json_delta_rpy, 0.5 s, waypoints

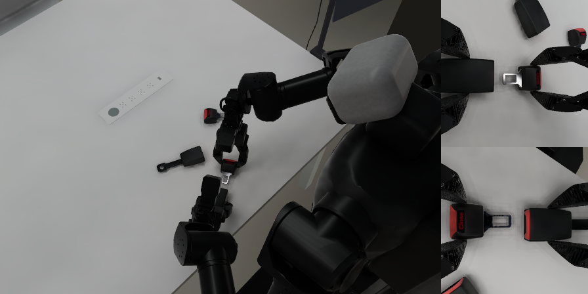R 411 0 21, -13 20 -97, 86 50 -1, 50. L 347 121 21, 34 -59 -73, -87 -50 0, 49. Camera -40 489 1216, 37 -37 -85, -70 -71 0

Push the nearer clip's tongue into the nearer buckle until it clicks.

{"right": {"position": {"x": 0.0, "y": 11.0, "z": 1.0}, "rotation": {"roll": -0.9, "pitch": -1.2, "yaw": -0.1}, "grip": 0.11}, "left": {"position": {"x": -1.0, "y": 1.3, "z": -4.7}, "rotation": {"roll": 0.4, "pitch": 0.6, "yaw": 0.2}, "grip": 0.05}}
